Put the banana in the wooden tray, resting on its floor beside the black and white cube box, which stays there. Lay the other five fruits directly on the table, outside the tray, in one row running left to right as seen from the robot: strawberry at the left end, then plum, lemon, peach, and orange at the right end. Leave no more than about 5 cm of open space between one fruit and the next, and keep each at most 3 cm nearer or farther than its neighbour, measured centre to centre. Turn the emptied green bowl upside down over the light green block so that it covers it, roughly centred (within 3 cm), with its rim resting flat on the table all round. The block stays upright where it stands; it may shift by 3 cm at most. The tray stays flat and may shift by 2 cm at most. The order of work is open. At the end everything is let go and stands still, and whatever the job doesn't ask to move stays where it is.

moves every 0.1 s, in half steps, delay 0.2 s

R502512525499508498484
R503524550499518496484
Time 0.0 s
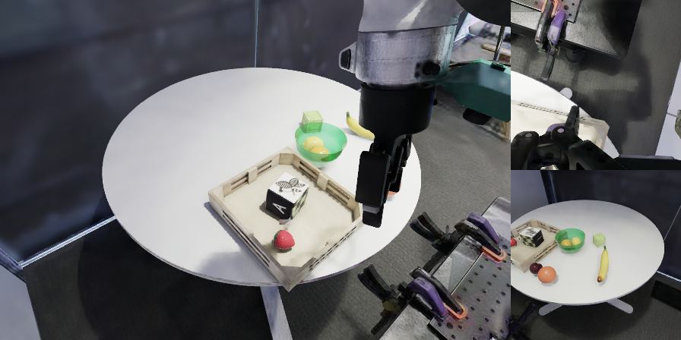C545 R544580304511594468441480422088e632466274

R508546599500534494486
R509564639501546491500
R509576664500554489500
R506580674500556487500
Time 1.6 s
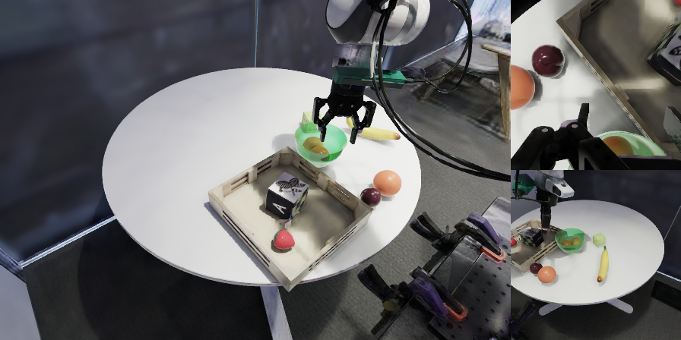C545 R552618385493593465400495506072e602485321

R491550605494536494500
R488536581494528496500
R488518549495518498500
R489506527495512498500
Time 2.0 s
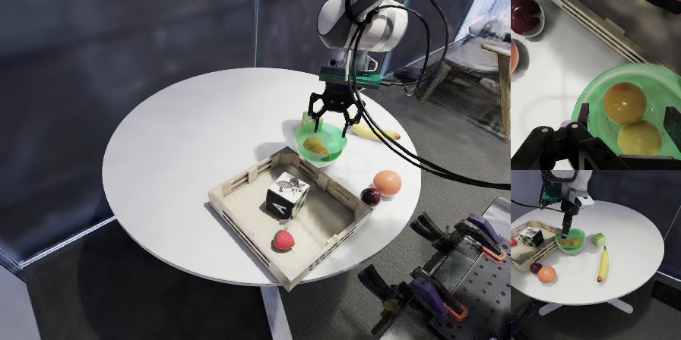C545 R553628404490594468404499527072e598497333

R491498512494508500500
R494496506494506500500
R495496504494504500500
R497498503494504500500
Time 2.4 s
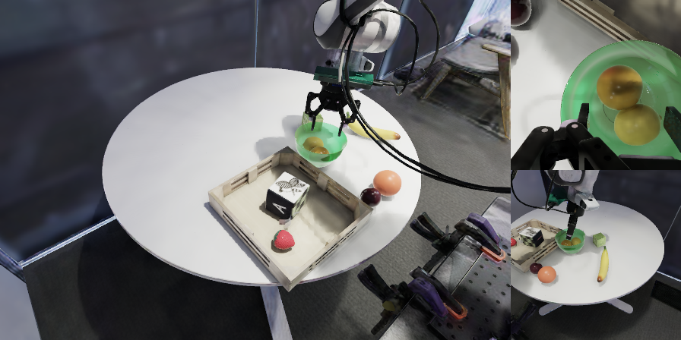C545 R552630408489594468405499531072e597501336

R499500504
R499502504
hold
hold
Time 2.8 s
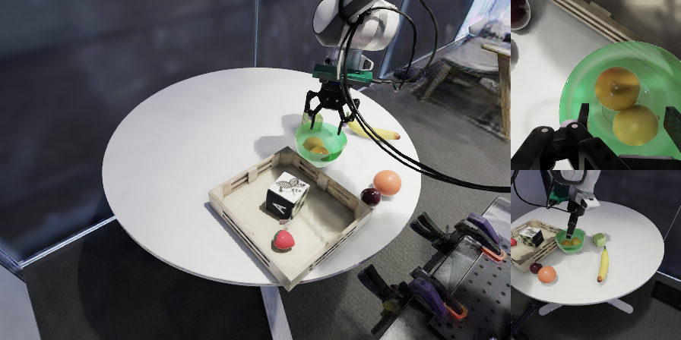C545 R552629409489593466405500532072e597502337

hold
hold
hold
hold
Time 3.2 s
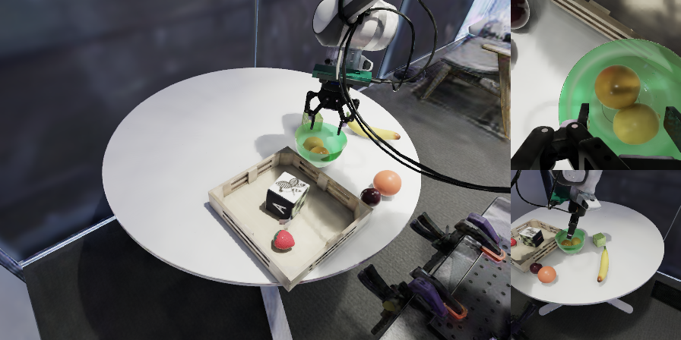C545 R552630409488593465406500533072e597503337

hold
R497502497502484499500
R494506496502466499500
R492516494502440499500
R490526497502420499500
R492558490502432499500
R496586482502452499500
R503594480502470499500
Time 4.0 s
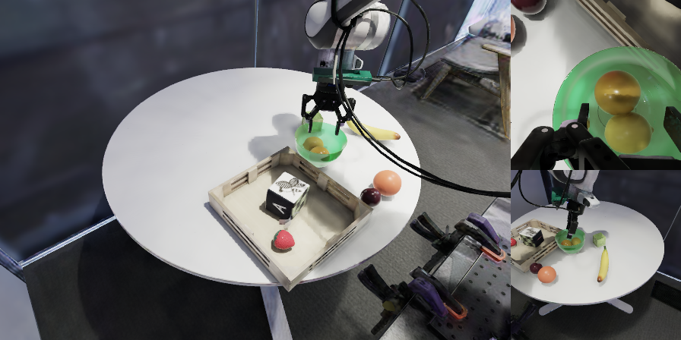C545 R550631407498593464400500505072e594506338

R507592485504480499500
R508570493506486500500
R507552495506488500500
R504530501507490502500
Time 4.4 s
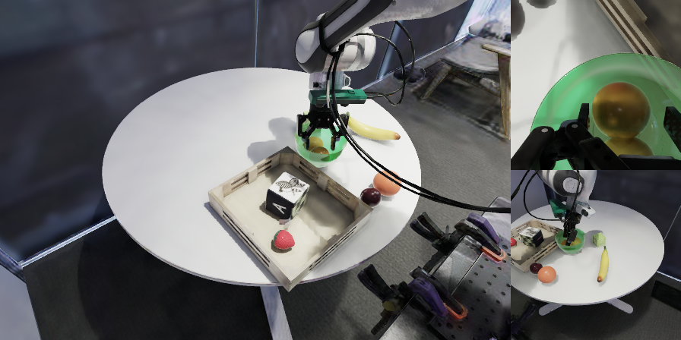C545 R550644402502592461400500496072e592511340

R503516503507490502500
R502508506507490502500
R502506506507490502500
R502506506507490502460
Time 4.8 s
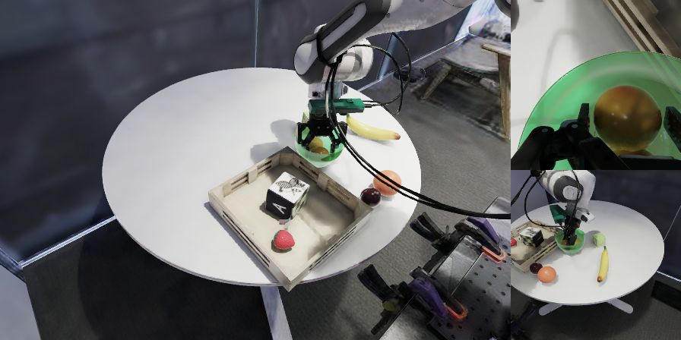C545 R550647402502592461400501496072e591514341

R502508506507490502460
R503508503506492500460
R504506499504496501460
R504506499504498501460
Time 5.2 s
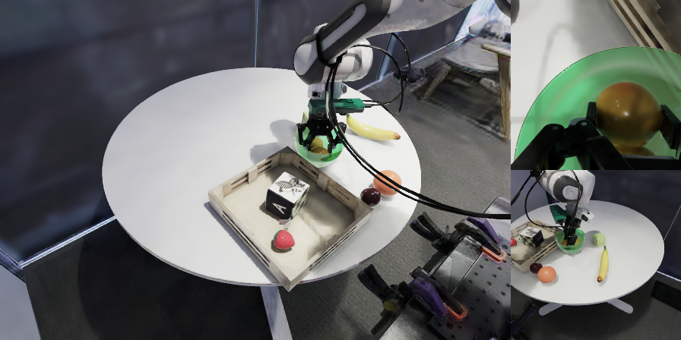C545 R550648403503593463400500493058e591513341

R506506498502500499460
R506506498502500499460
R506506498
R506506498
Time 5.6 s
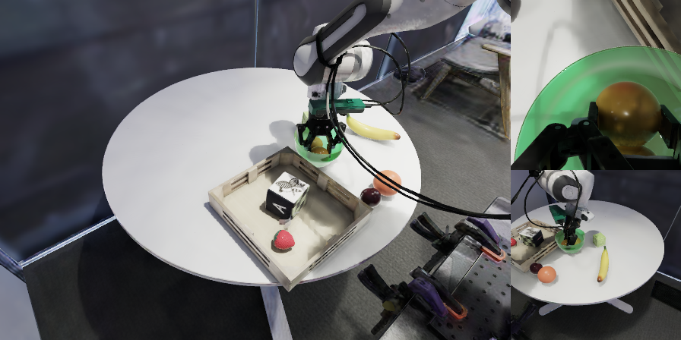C545 R550648403503593464400500492057e591513340

R506506498
R506506498
R505506496
R505506496
R505506496
R505506496
R506480498
R506456498
R501406497
R497358497500500500490
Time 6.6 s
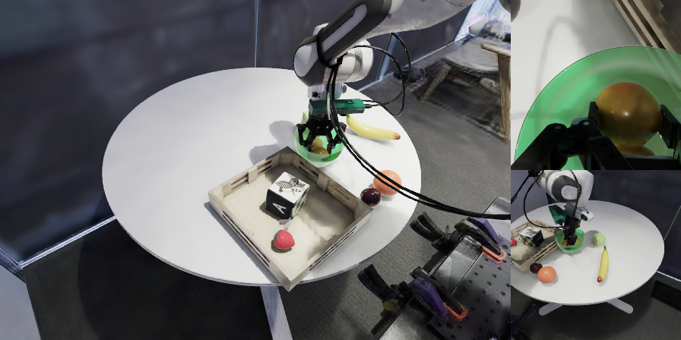C545 R550647403503593465400500491057e591512340

R461338499510492503490
R430336499517486505490
R392382500526478508490
R367428501532474508490
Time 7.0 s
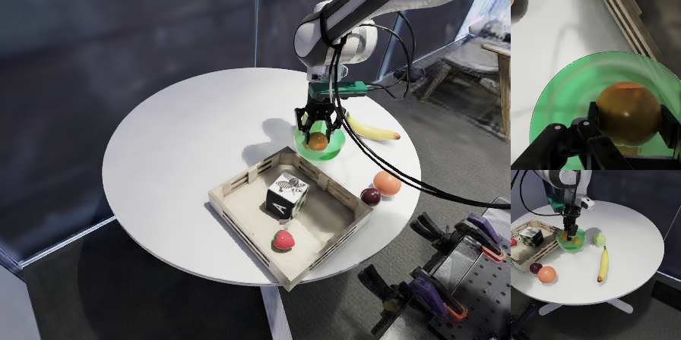C545 R546633406502595470401498488057e592506336

R350470509538472510490
R347494516540472511490
R356528526538474510490
R367558532535478509490
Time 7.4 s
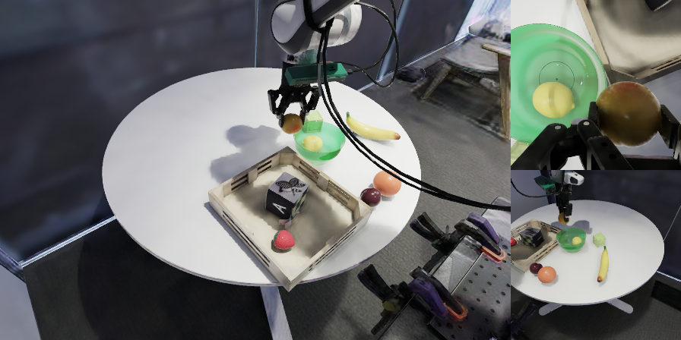C545 R521622407498600491405495469057e587502329

R408594533524486507490
R442620533514494504490
R473616531
R486600533
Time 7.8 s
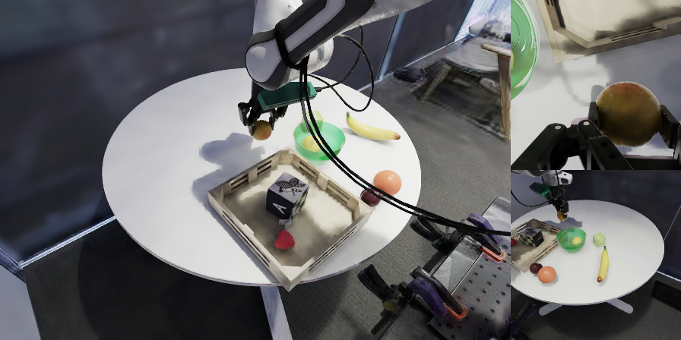C545 R506630408493600505410496457057e580507327

R489568527
R488542526
R489518523
R491506522
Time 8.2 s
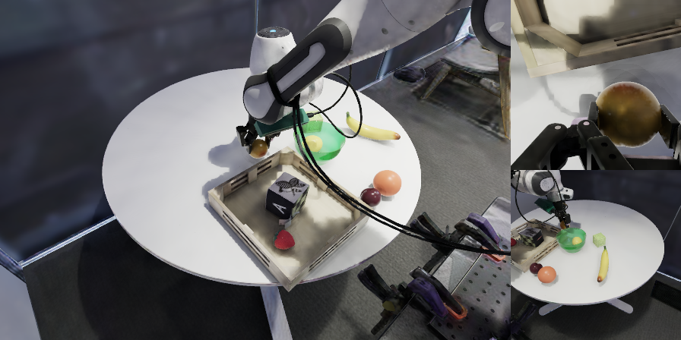C545 R504646409493599508410497456057e576517330

R492498520498504501514
R494498519498504501514
R493498517498504501514
R495498517498504501508
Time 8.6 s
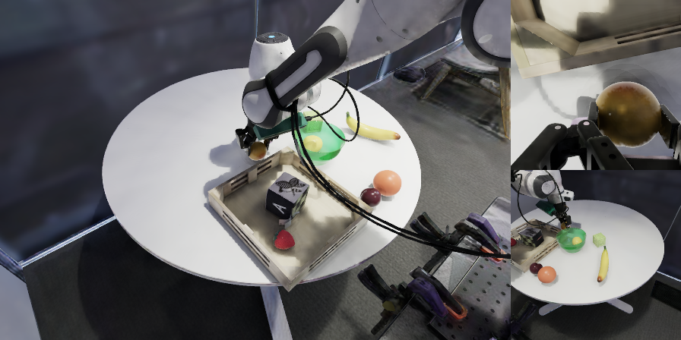C545 R504648410493599508410497456061e575520331

R495498517
R495500517
R496500514
R498502507
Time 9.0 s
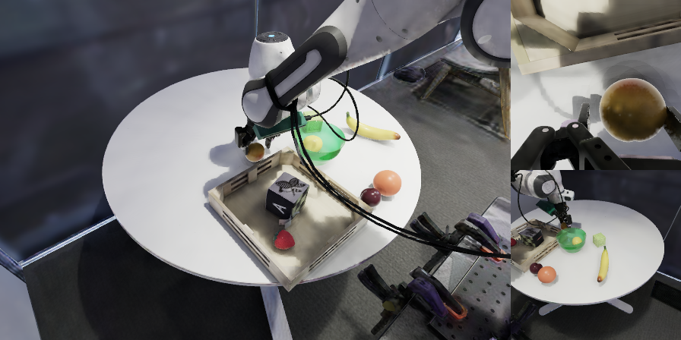C545 R503648411493599508410497456072e575520331

R499502498495504498500
R500500494
R500498494
R501498496
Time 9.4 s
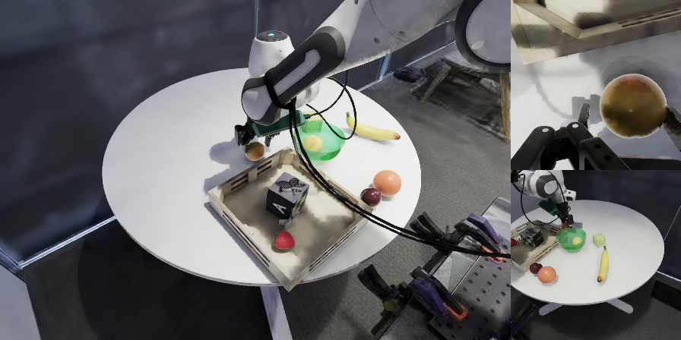C545 R503648412493599508410497457072e576522332

hold
hold
hold
R505470496
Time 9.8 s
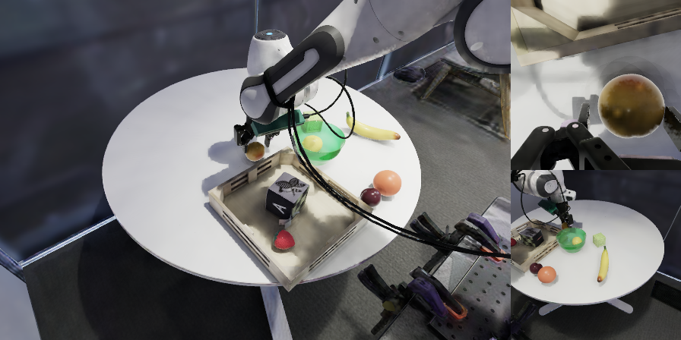C545 R503648412493600507409497458072e576522332

R508442493
R532396476500508500507
R557358458497514499507
R606362428495528498505
R645380400494538496500
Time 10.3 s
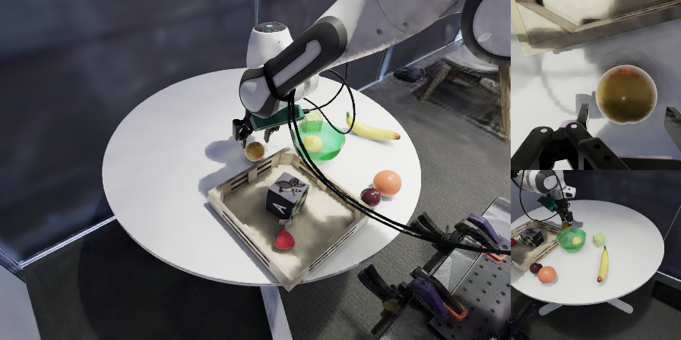C545 R502642412492599508409496460076e577517331

R675424376492546494500
R687458364492552496500
R690478360496554499500
R689486363496556501500
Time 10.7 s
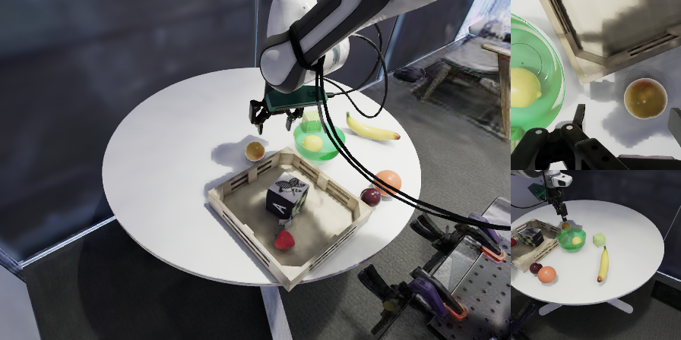C545 R518627404496600505403498477079e584499323

R685486364496556501500
R682482367497556503500
R673486371499554503500
R667492373499552504500
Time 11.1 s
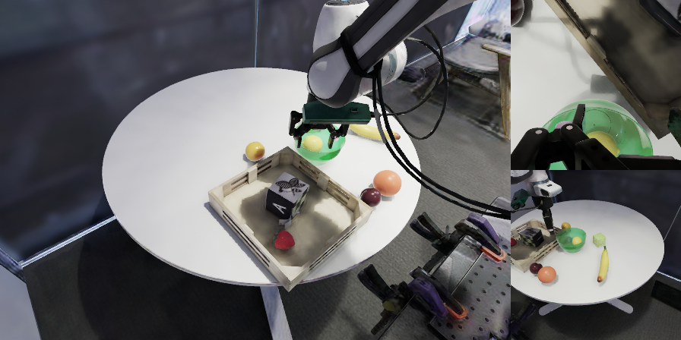C545 R544627388501600502400501505079e593485314

R644504385500544506500
R623512399502536506500
R591514421502526506500
R566512441504518505500
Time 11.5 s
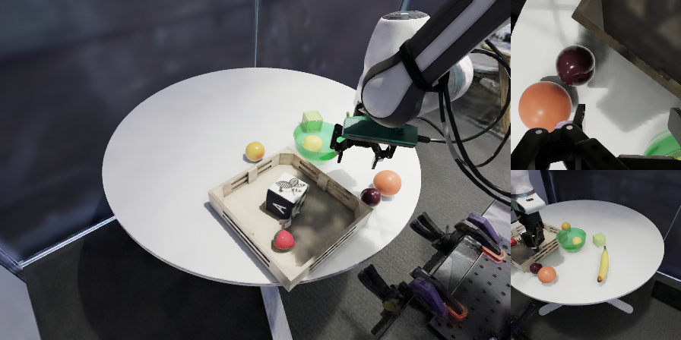C545 R567630374503600499404503529079e602477308

R540502463505512507500
R522494477505508507500
R512488487505504507500
R509484490505502507500
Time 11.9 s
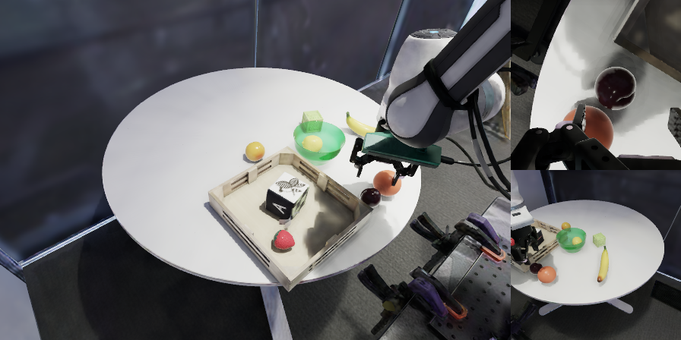C545 R577633366503600498407504537079e605476306

R507484491505502507500
R507484491505502507500
R509486490504500505500
R508490493
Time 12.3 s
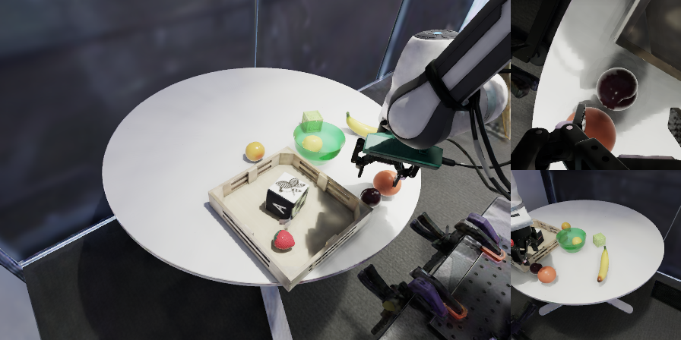C545 R577633366502600498408502539079e606475306

R505494496
R504498501
R503500503
R501502504
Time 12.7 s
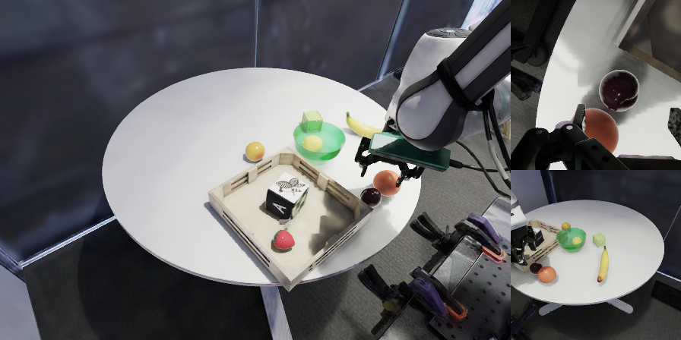C545 R578631364500600500408500539079e608474304

R499504504
R499504503
R499504503
R499504503
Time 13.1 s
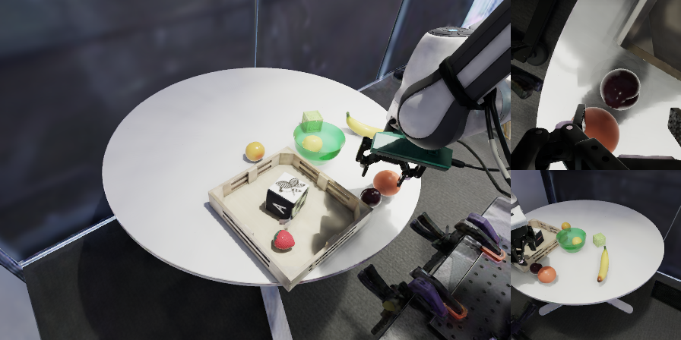C545 R578631364500600500408500539079e608474304

R499504503
R499504503
R499504503
R499524503
R496544501
R496572501
R497592503
R498594507
R497588510
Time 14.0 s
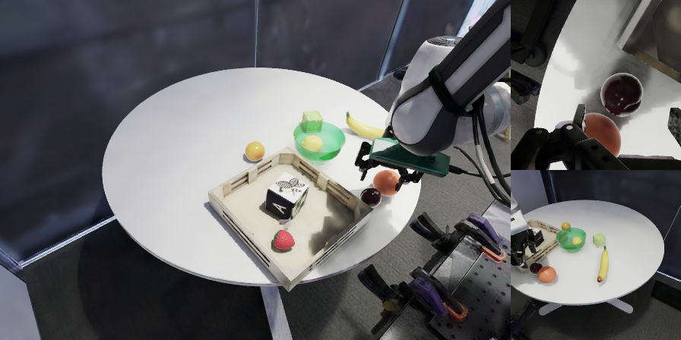C545 R578636364499600500408499539079e605476307

R495568510
R491552510
R488532508
R487520507
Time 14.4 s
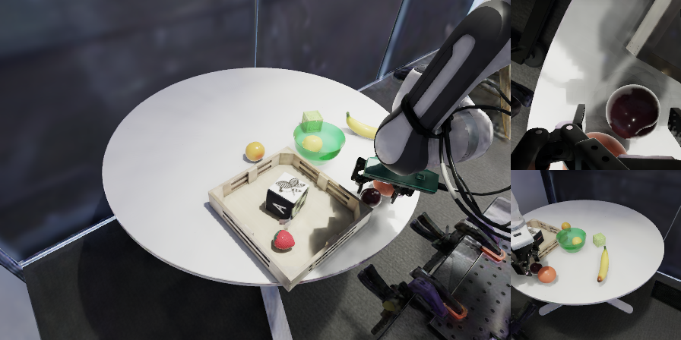C545 R579647364501600500408501539079e598483315

R489512506
R491506503
R492506503501500502460
R492506503501500502460
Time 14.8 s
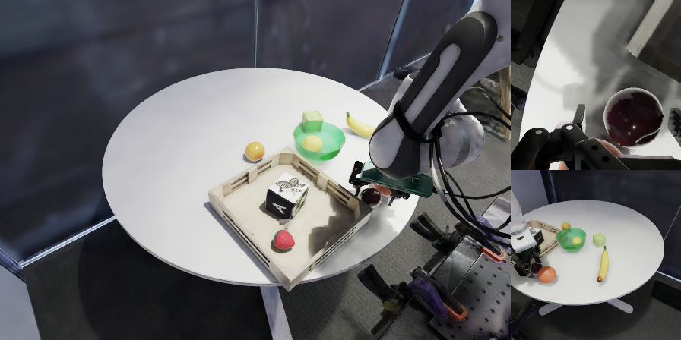C545 R579650364501600500408501539079e596485318

R494506502499500503460
R496506501498500501460
R499504503500500500460
R500504500500500500460
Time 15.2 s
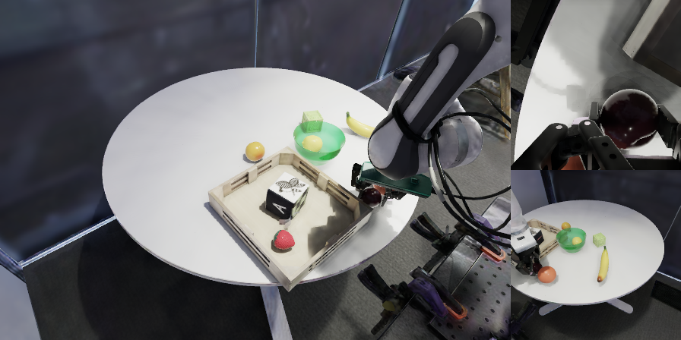C545 R578650364500600500408500539054e597486319

R499504498500500500460
R499504498500500500460
hold
hold
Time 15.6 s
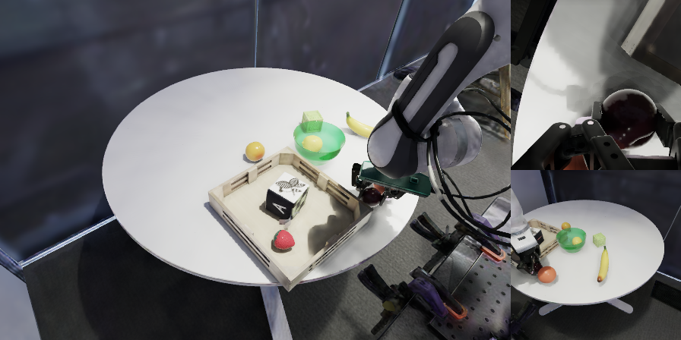C545 R578650365500600500408500539052e597486319

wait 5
R501478497
R501452497
R489402500499498498490
R475354500500494500490
R430336499499488503490
R396338494500482506490
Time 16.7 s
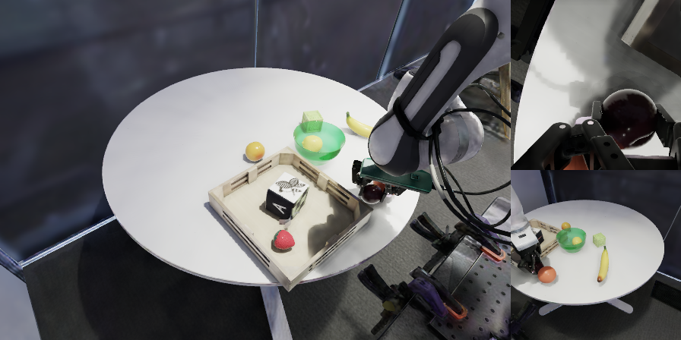C545 R578647367501600502407501537052e597484316

R367378496500474506490
R355420503502470506490
R350458513503468503490
R344482521504464501490
